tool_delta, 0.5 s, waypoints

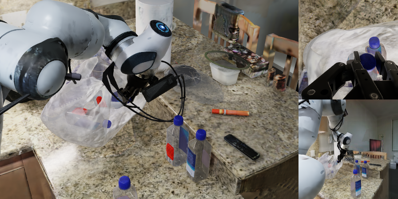R -74 724 1065, -31 90 30, -69 1 -72, 31. Camera 886, 0 56 83, 100 0 0

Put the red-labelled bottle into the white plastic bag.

R477504567504484508469
